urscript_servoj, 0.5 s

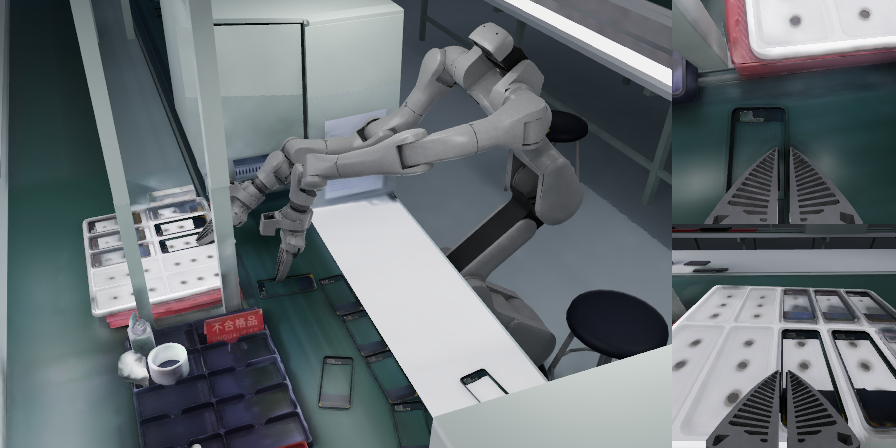R joints -20 -9 -8 -69 15 -46 -4, 801 -245 57, 79 1 -62, 2 -100 0, 6. L joints -33 -2 116 -45 -151 36 46, 610 -44 16, 27 -3 -96, -12 -99 0, 12. Camera 990 1484 1273, -28 -78 -56, -94 34 0
servoj([-0.3433, -0.1616, -0.1398, -1.2019, 0.2564, -0.8047, -0.0749]) # right
rq_move(241) # right
servoj([-0.5685, -0.0341, 2.0178, -0.7837, -2.6421, 0.6243, 0.7948]) # left
rq_move(230) # left

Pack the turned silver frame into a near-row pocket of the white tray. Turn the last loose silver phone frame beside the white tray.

servoj([-0.3711, -0.1544, -0.1256, -1.3304, 0.2656, -0.9001, -0.1102]) # right
rq_move(204) # right
servoj([-0.6745, 0.1005, 2.0162, -0.9917, -2.6293, 0.6667, 0.7794]) # left
rq_move(204) # left
